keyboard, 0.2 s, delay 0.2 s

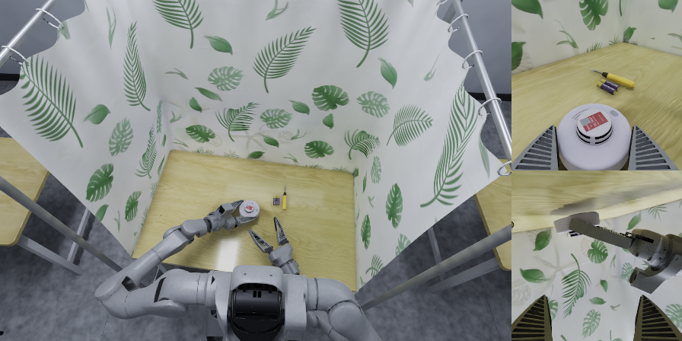R 46 1239 507, -50 -14 86, -83 -21 -52, 119. L -22 1345 625, 69 50 51, 60 -1 -80, 97. Camera 1381, 1 85 53, 100 -1 0

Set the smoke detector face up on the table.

L> f4 x28
